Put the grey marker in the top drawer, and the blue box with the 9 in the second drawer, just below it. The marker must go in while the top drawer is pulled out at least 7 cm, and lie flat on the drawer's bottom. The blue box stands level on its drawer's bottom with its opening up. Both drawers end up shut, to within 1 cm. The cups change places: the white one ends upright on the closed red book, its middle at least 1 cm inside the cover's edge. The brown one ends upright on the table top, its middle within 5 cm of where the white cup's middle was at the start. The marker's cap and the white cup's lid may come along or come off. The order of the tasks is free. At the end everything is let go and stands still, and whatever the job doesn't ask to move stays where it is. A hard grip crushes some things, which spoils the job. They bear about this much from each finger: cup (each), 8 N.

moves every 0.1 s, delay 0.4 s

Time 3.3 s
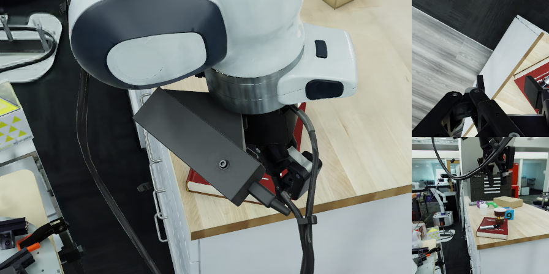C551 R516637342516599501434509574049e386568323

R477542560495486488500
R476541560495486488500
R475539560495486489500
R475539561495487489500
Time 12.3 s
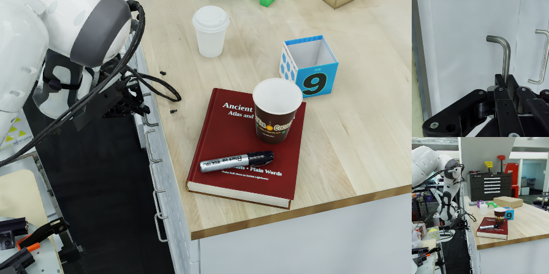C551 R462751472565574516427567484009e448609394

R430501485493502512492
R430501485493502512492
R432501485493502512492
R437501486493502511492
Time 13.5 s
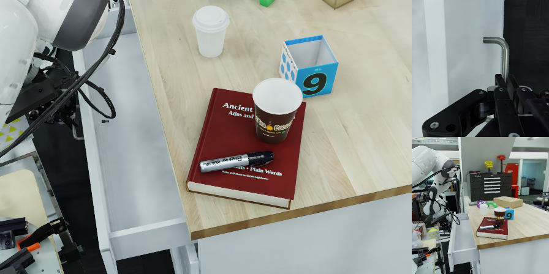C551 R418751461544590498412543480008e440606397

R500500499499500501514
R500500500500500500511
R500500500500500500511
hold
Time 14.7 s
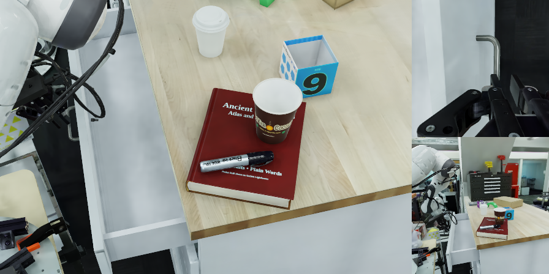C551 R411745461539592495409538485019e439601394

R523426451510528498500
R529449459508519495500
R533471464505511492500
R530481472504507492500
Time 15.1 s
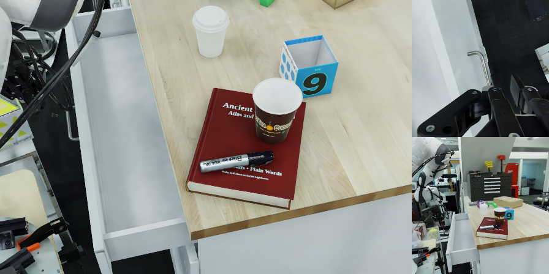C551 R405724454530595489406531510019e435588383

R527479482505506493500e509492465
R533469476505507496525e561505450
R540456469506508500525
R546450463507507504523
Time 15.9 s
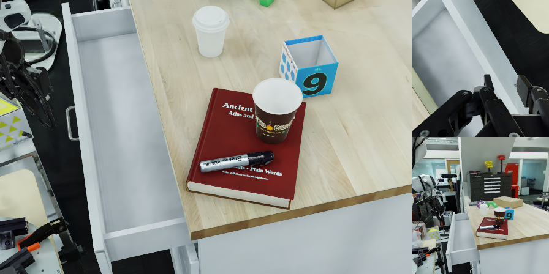C551 R421701428534592483414538535045e429571345

R566466463510509503500
R573471469511514502500
R578475473511519501500
R583480480511524502500
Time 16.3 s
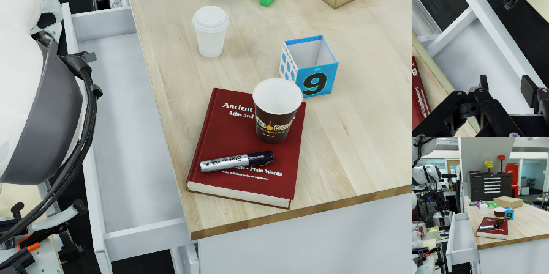C551 R437689412527595484415531542045e447580317

R588485485511529502500
R594489493511533503500
R598492499511537504500
R600495504511540503500
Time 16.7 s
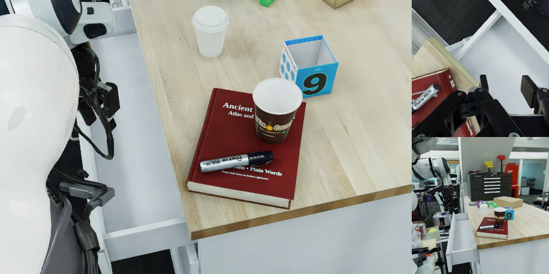C551 R455683403520597487421524557045e449590296

R601498506510542503500
R593508506508539502500
R583516507505535502500
R562528506502526500500
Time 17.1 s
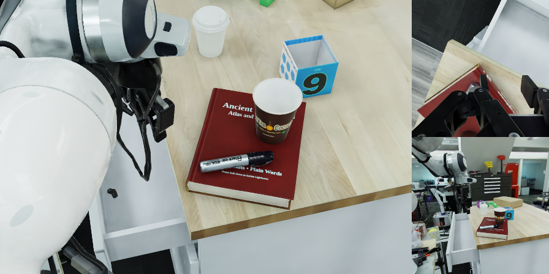C551 R481681399507600493446509584045e448595289

R546536506500519499500
R531534504498512497500
R523530502497508496500
R521518500497505494500
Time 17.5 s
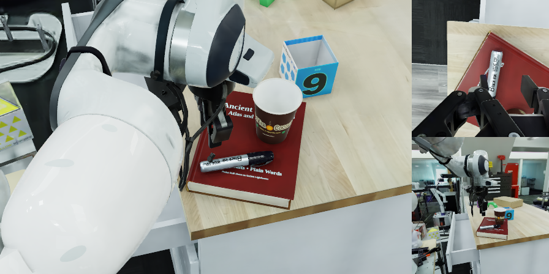C551 R502685399499600501474499597045e452597291

R521508498497504493500
R521502498497503493500
R521500497497503493500
R520500497497503493500
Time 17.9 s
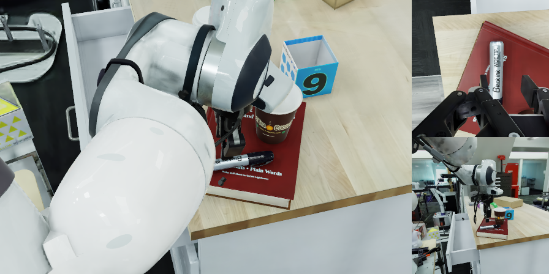C551 R506696401495600503485496599045e457599295

R520500497497503493500
R517500498497502494500
R511500499497501496500
R506500500
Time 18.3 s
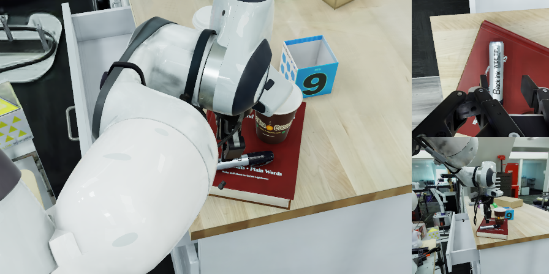C551 R507697401496600503486496599045e458598296

R502501500
hold
hold
hold
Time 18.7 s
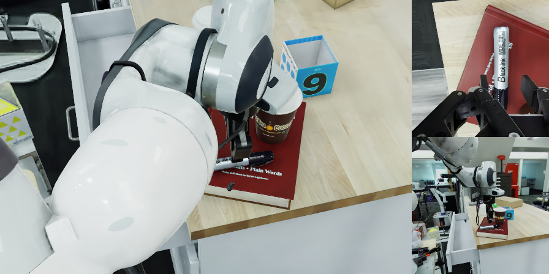C551 R511697401501600501488499599045e458597298

hold
hold
hold
hold
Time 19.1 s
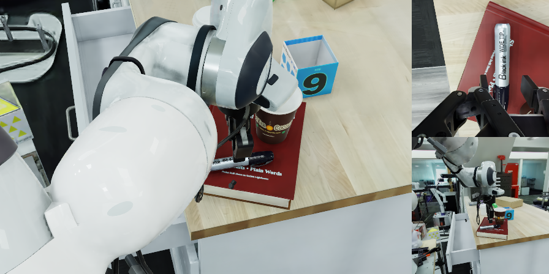C551 R511697401502600500488501599045e458596299

R500508503501498501500
R500517504502495502500
R500523505502494502500
R499526507502494502500
R498523507502495502500
R497519507502496502500
R497514506502497502500
R497511506502497502500
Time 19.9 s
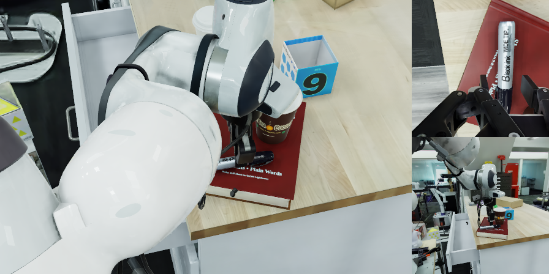C551 R512702400502600500485501599045e459597300

R497509505502498502500
R497508505501498502500
R498506505
R498504505
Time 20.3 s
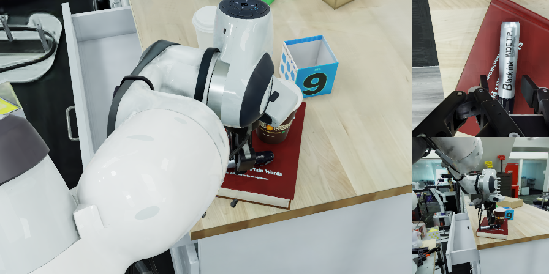C551 R512707401502600500484500599045e461598301

R498503506
R499502505
R499502505
R499502504
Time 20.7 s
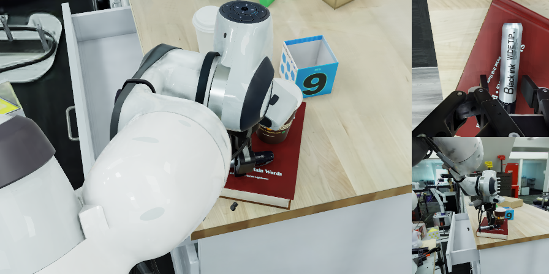C551 R512708401501600500483501599045e462599301

R499502503
hold
hold
hold
R500499498
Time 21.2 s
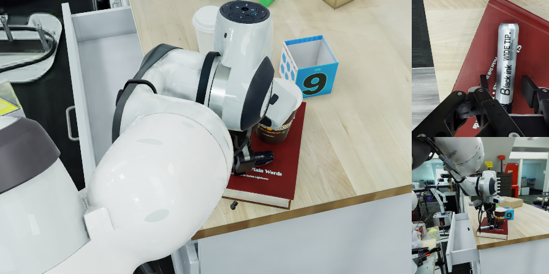C551 R512709402500600501483499598045e463600301

R500499498
R500499498
R500499498
R500499499
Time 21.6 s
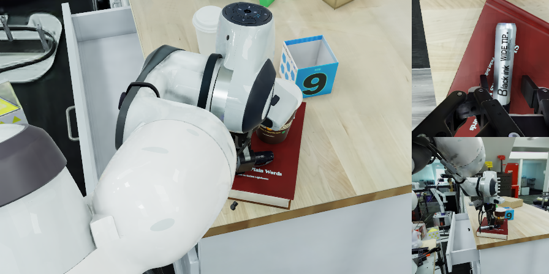C551 R512709403500600502482498598045e463601300

hold
hold
hold
hold
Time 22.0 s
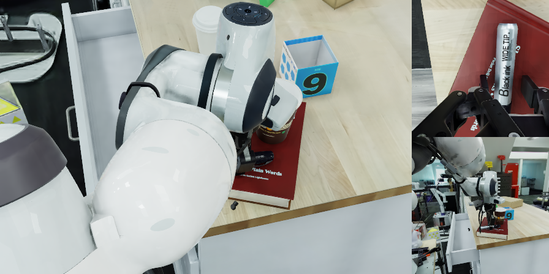C551 R512709402500600501482499598045e463601300

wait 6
R500499499500500499460
R500499499500500500460
R500499498500500500460
R500500498500500500476
R500500498500500500480
R500500498500500500480
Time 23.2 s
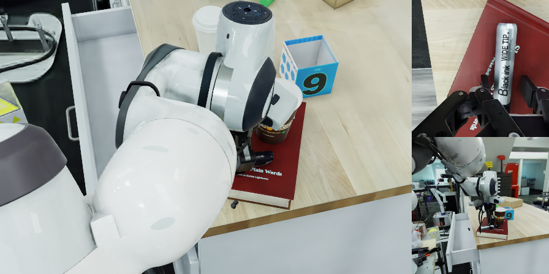C551 R512709403500600501482499598025e463601301

R500500498500500500480
hold
hold
hold
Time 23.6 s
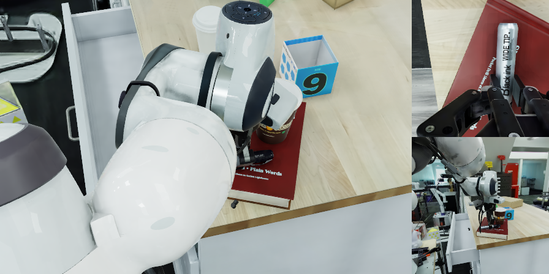C551 R512709402500600501482499598020e463601301

hold
R497489499
R496479498
R489472499500499500490
R481470500499497500490
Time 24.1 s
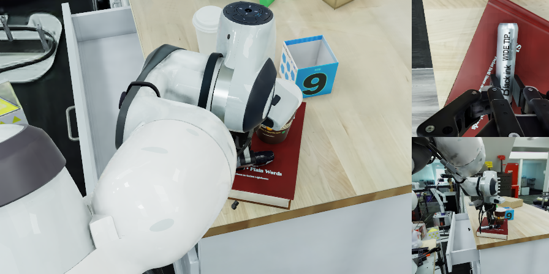C551 R512709402500600501482499598020e463601300

R467481507498494501490
R457491513497491500490
R444502523496487500490
R435508529495484499490
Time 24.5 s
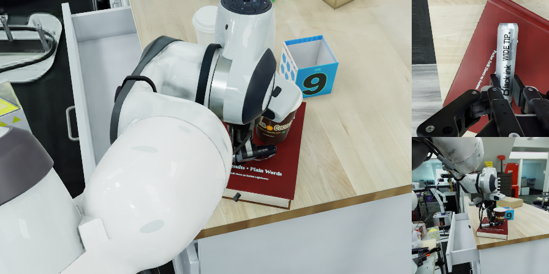C551 R512702402502600501480499598020e461599299

R431510535494482498490e499475536
R431511539494482497490e500474544
R434512542494481496490
R436512544494482495490
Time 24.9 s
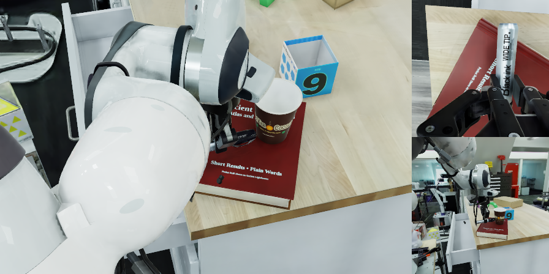C551 R501700406503600499470502595020e459597300

R440513548495481495490
R443514551495480495490
R450519555495479495490e499484579
R457523558495478495490e498489585
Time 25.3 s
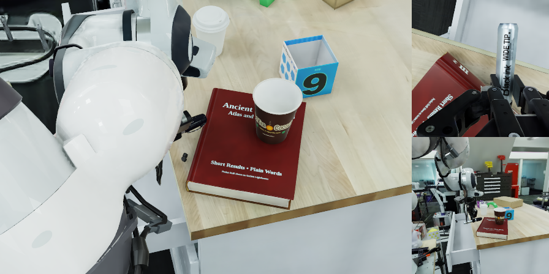C551 R480703416506600494450508586020e461592310

R469524556496480494490
R478523552497481494490
R488520542498485495490
R494519532499488497490
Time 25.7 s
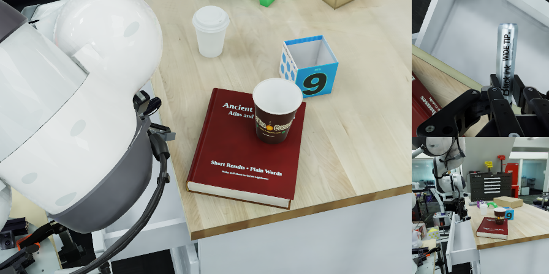C551 R457709430512599489429517569020e462589332

R500513520500493499490
R503509512501496500490
R503505508
R502504507
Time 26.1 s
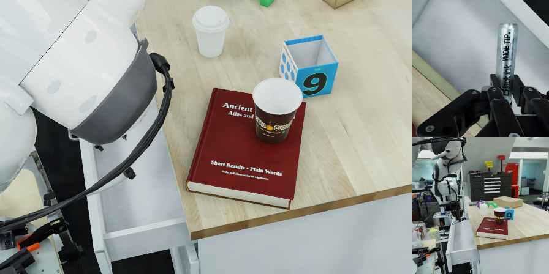C551 R450715441520597487420524556020e461588349

R500504507
R500504507
R499504507
R498504506
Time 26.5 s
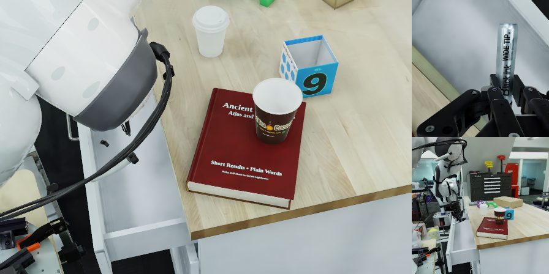C551 R450717443522597487419525552020e461589353

R497503505
R496502503
R496502502
R498501501
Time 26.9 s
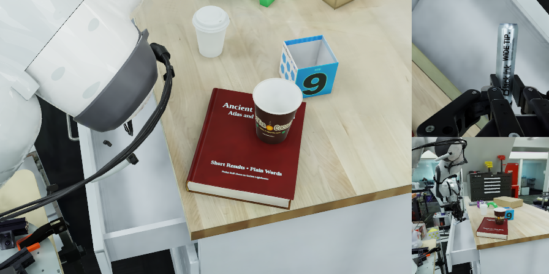C551 R451717444522597488418525552020e461589353

hold
hold
hold
hold
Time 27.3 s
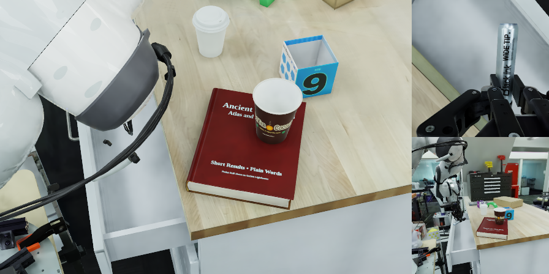C551 R450717445521597489418524552020e461590354

hold
hold
R503510497
R505520496
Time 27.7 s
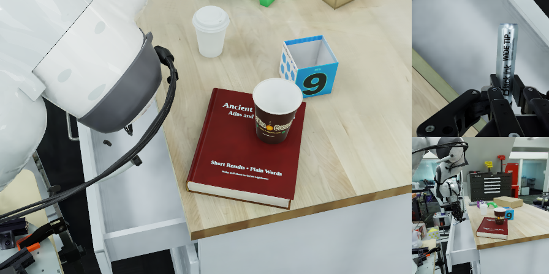C551 R450718445520597489418523552020e462591354

R507537493
R506550494
R505559494
R505563495501502503490e517531523
R505560496501502503490e516532523
R506556498
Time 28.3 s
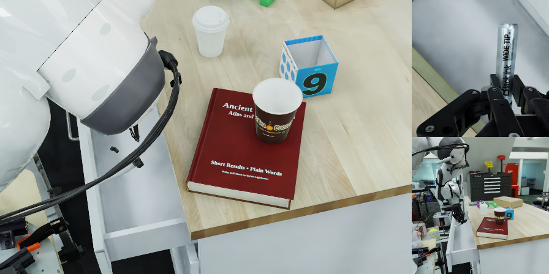C551 R453723444522597488418525551020e464593356

R506545500
R504536501
R503526502
R502520503
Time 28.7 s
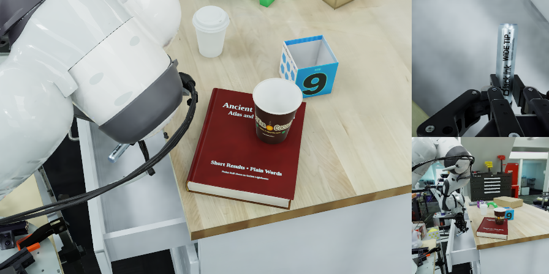C551 R456744440521597488417524550021e469603361

R501513503
R501510503
R500507503
R500505503
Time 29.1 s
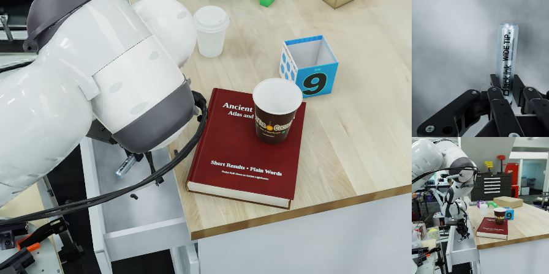C551 R458754439520597487417524550021e472609365

R499503503501502499514
R499501503501502499514
R499500502501502499514
R499499502501502499505
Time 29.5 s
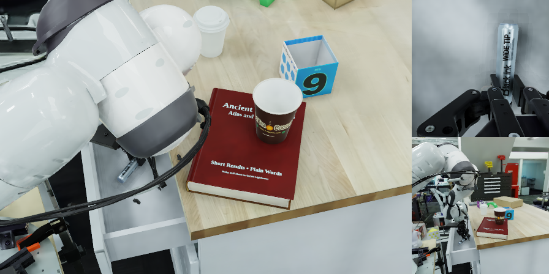C551 R458757439520597487417524551021e473612366

hold
hold
hold
hold
